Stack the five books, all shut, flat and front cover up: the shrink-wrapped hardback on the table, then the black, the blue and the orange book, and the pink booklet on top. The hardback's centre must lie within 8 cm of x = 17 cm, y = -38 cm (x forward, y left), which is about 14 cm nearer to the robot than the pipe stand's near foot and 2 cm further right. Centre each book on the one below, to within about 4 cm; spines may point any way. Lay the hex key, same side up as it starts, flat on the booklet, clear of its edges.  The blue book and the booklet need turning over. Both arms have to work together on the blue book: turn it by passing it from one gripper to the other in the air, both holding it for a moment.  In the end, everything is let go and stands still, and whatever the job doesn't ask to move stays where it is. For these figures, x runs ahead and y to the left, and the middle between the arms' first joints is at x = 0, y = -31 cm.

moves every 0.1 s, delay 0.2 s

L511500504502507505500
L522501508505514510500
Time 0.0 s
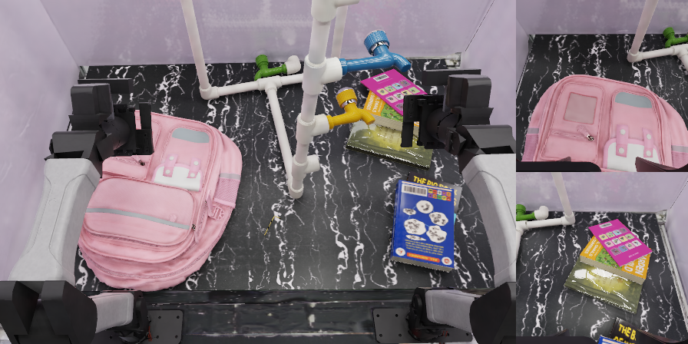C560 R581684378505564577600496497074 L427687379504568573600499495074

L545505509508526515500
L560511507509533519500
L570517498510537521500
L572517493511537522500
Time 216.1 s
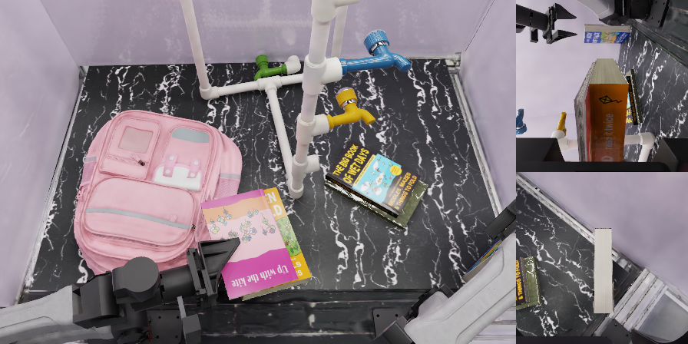C560 R607681312547582533562496422065 L487689320594518529483598495030

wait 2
R509507508501501498500
R517512514502501497500
R517512514502501497500
R516513513502501497500
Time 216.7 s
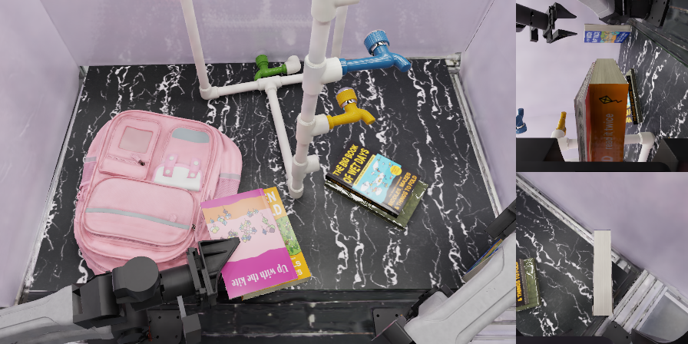C560 R609683314547582534562497422065 L487689321594518529483598495030

R514512512502501497500
R511514510
R509512508501501499490
R508510506500501499490
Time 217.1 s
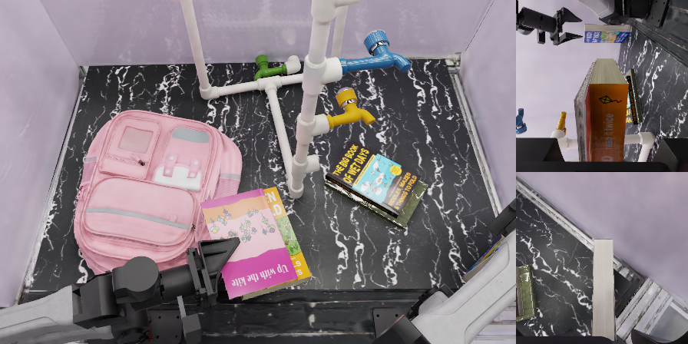C560 R612688317547581534562497422065 L487689321594518529483598495030

R506509505
R505509504500502500504
R504509503
R504508502
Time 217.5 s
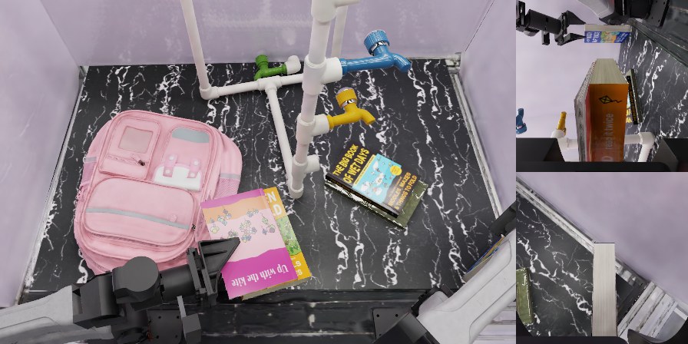C560 R614691319547581535563497422053 L487689321594518529483598495030

R501506500499501500460
R499504498498501501460
R498503498498501501461
R498503498498501501477
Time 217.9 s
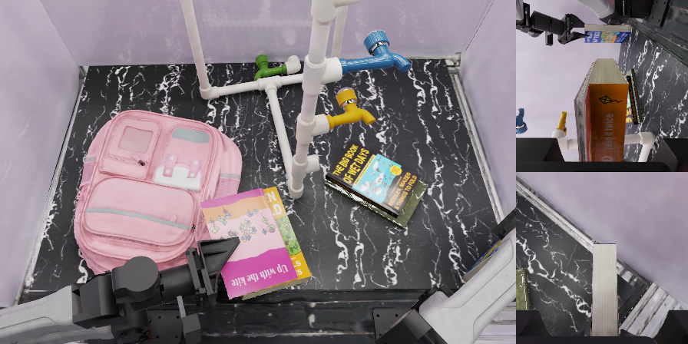C560 R615693319547582534562497422025 L487689321594518529483598495030

R498503498499501501477
R498503498499501501477
R498503498
R498503498
R498503498
R498503498
R498503498
R498503498
R498503498
R498503498
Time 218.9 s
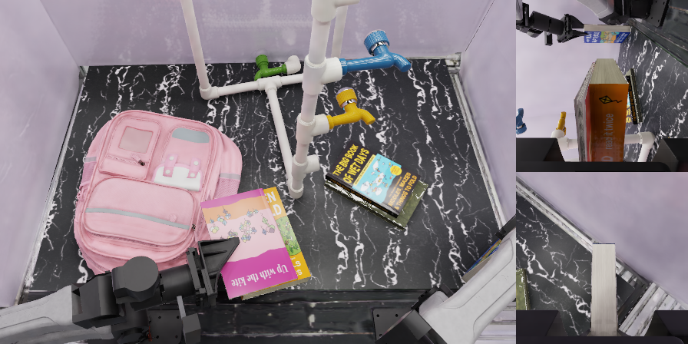C560 R615693319547581534562497422024 L487689321594518529483598495030

R498503498
R496495496498501502490
R494487495497501503490
R493476494497501503490
R493465494497500503490
R495453499501500501490
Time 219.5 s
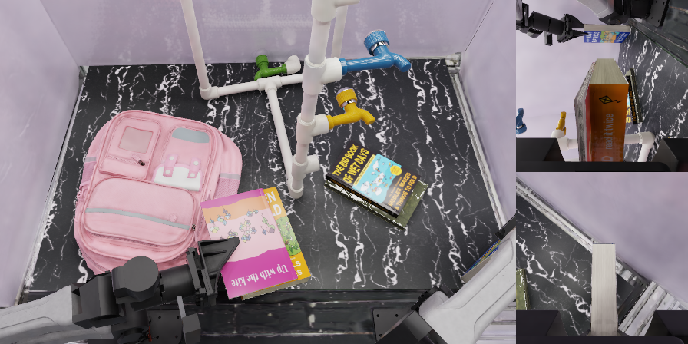C560 R614692319545584531561497421024 L487689321594518529483598495030

R498443506506500498490
R491445530519498502490
R481453551529496508490
R474466565534494514490
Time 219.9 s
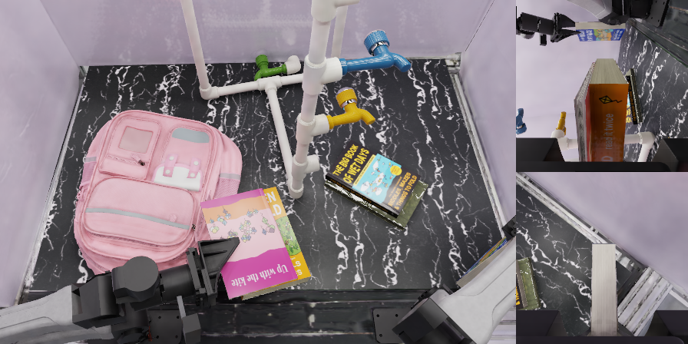C560 R612681318540587528560498420024 L487689321594518529483598495030

R473470572537493517490
R481473576539494516490
R488477579541495515490
R490482576541493516490
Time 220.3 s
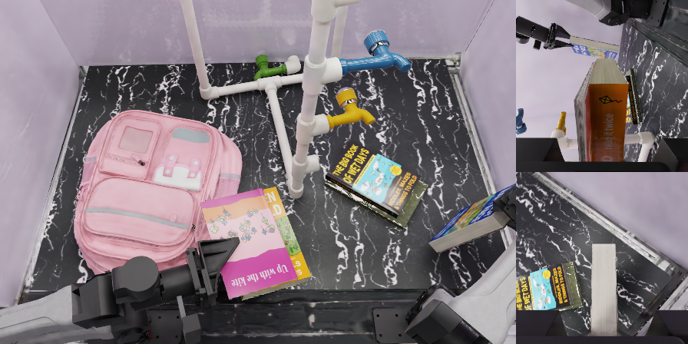C560 R603679333522584549559528425024 L487689321594518529483598495030

R489481572542492517490
R485478565543490517490
R481475559544488516490
R475472548543485516490
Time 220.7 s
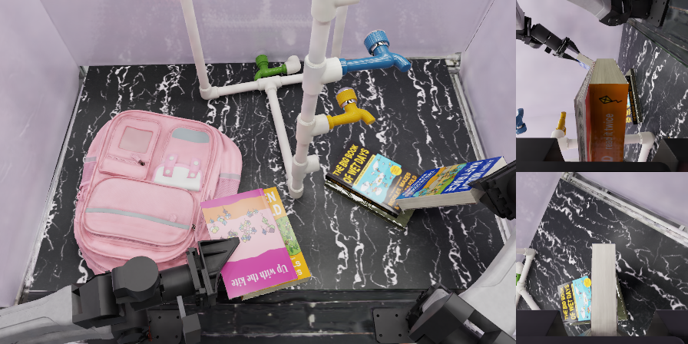C560 R599688349503574567548558434024 L487689321594518529483598495030

R471469539543482516490
R467471526541479516490
R465475517540477515490
R467489507535478511490
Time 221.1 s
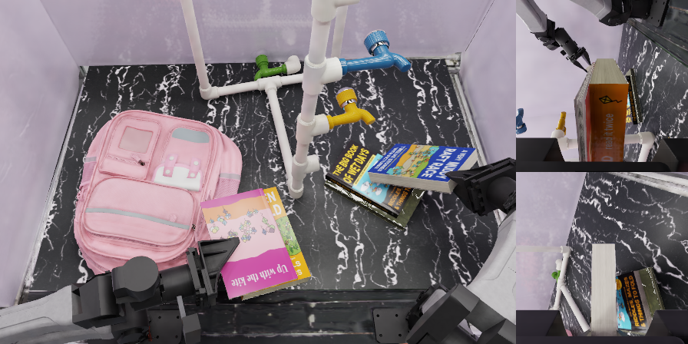C560 R592697358484555582533581452024 L487689321594518529483598495030

R471501501531480507490
R479505499523485503490
R487506500517489501490
R495492503514492497490
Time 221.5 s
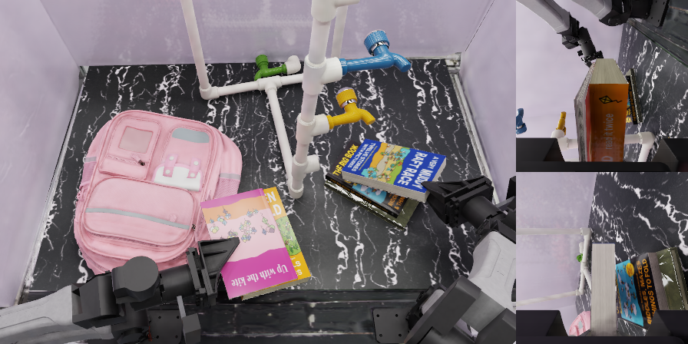C560 R583710357467538586521592467024 L487689321594518529483598495030

R497487503511493497490
R498484503509494497490
R499483503509494497490
R499483503509495497490
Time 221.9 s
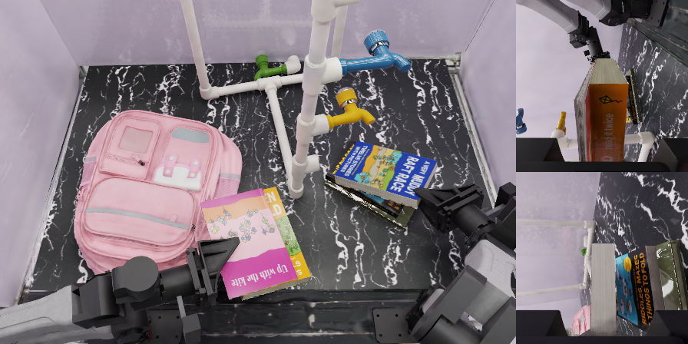C560 R582712357465534587521594472024 L487689321594518529483598495030

R498483503509495497490
R498483503508495497490
R498484502508495498490
R499486502506496498490
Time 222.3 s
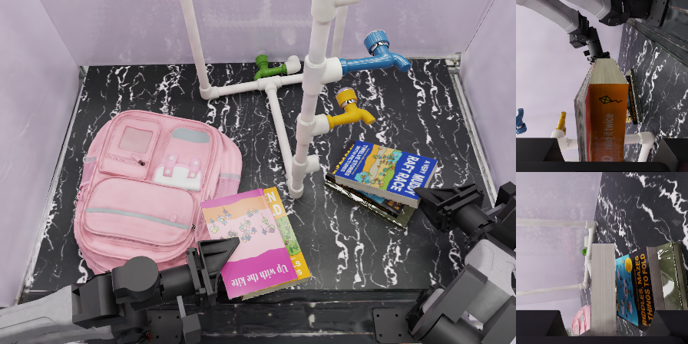C560 R582712357464533587522594474024 L487689321594518529483598495030

R500488502505497498490
R502491502503499498490
R502494502
R502497501
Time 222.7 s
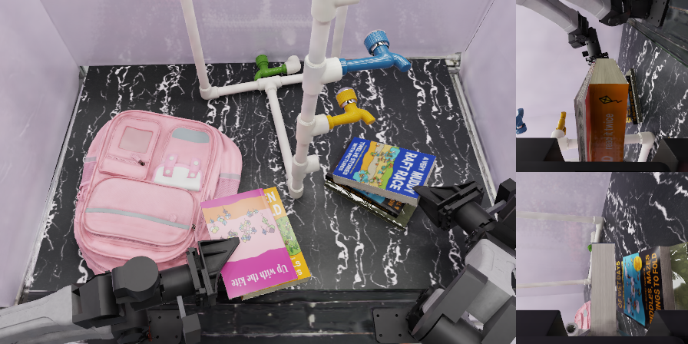C560 R581709357461529587524595479024 L487689321594518529483598495030

hold
hold
hold
hold
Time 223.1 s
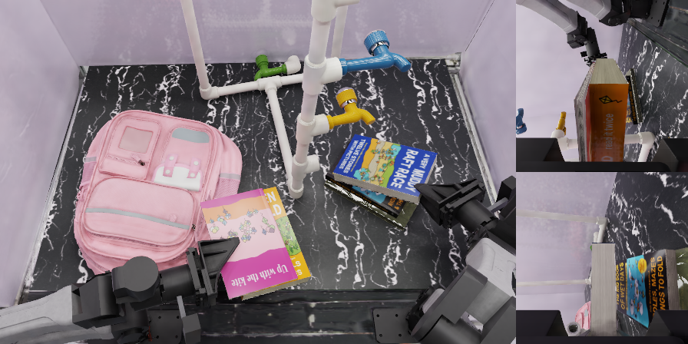C560 R581708358461528588525595481024 L487689321594518529483598495030

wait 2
R503505503503499501490
R505508505507497500490
R506516505507497502490
R505524502505497505490
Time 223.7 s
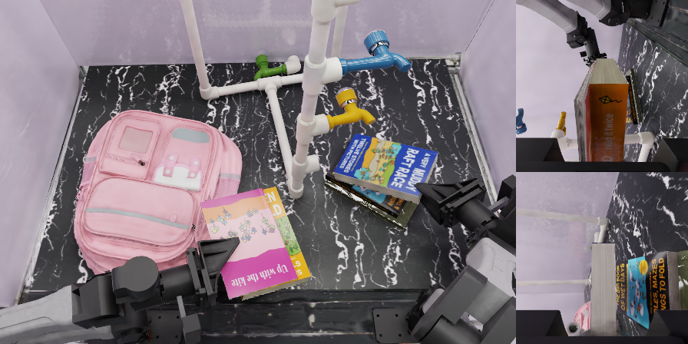C560 R582708359460526588526595484024 L487689321594518529483598495030

R501526498502498505490
R498524497500499504490
R496518496
R496516495
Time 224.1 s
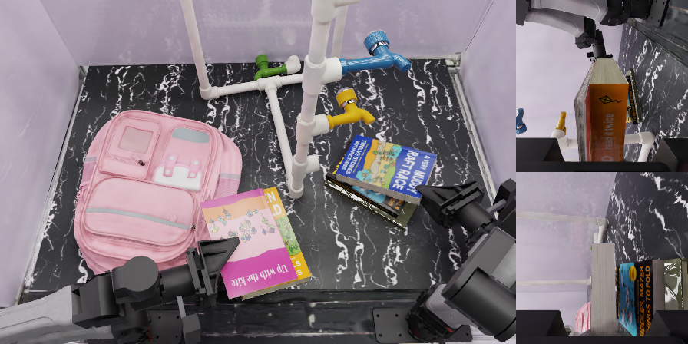C560 R584716360458523588522596485024 L487689321594518529483598495030

R495517494500499502528
R494518494499500503528
R494518494498500503527
R494517494496501503506
